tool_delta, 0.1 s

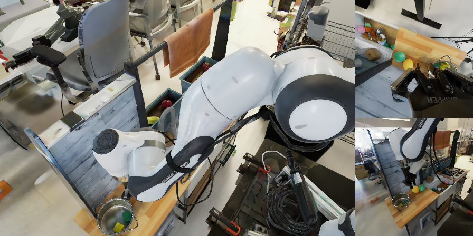R -138 783 376, 10 99 14, -23 15 -96, 37. Camera 933, 0 74 67, 100 0 0

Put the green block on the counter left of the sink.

R469535502501502488501
